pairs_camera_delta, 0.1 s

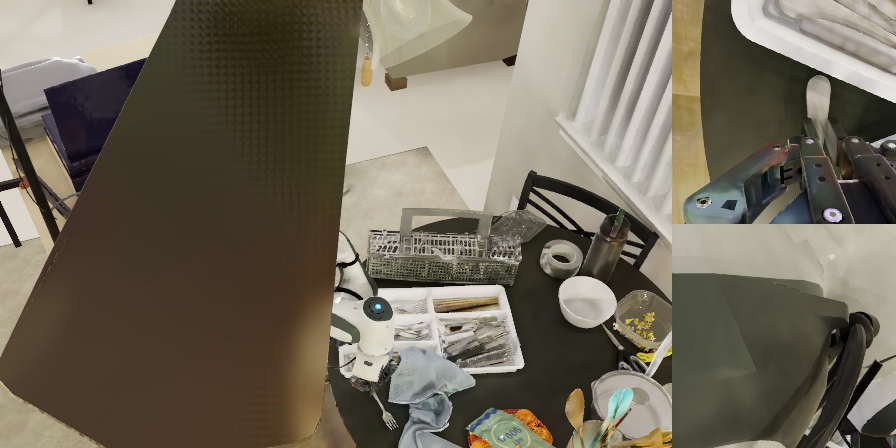R 97 437 1835, 0 70 71, 90 -31 31, 13. Camera 1668, 0 -69 -72

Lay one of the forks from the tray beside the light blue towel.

position x=+7 y=+13 z=+11 rotation rx=+0.9 ry=+1.6 rz=+2.3 grip=-13
